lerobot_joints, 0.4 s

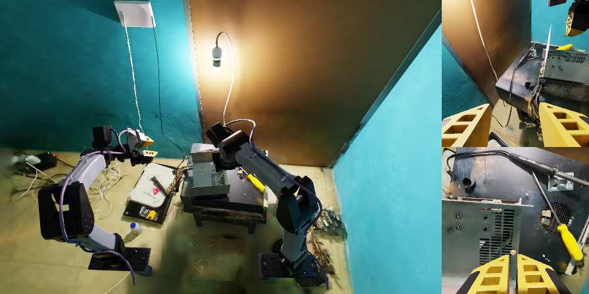R joints 40 107 98 -66 7 27, 326 -63 153, 26 6 -96, 21 -98 -1, 4. L joints 9 91 58 -19 65 52, 372 222 184, 42 -85 -33, -91 -42 -6, 45. Camera -128 -43 961, 56 0 -83, 3 -100 2
{"right_j1.pos": 39.8, "right_j2.pos": 107.5, "right_j3.pos": 97.8, "right_j4.pos": -66.1, "right_j5.pos": 6.9, "right_j6.pos": 26.8, "right_grip.pos": 4, "left_j1.pos": 9.5, "left_j2.pos": 90.5, "left_j3.pos": 58.1, "left_j4.pos": -18.9, "left_j5.pos": 64.8, "left_j6.pos": 52.1, "left_grip.pos": 48}

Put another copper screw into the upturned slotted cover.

{"right_j1.pos": 49.0, "right_j2.pos": 112.0, "right_j3.pos": 99.8, "right_j4.pos": -55.1, "right_j5.pos": 20.8, "right_j6.pos": 40.1, "right_grip.pos": 0, "left_j1.pos": 9.5, "left_j2.pos": 90.5, "left_j3.pos": 58.1, "left_j4.pos": -18.9, "left_j5.pos": 64.8, "left_j6.pos": 52.1, "left_grip.pos": 49}
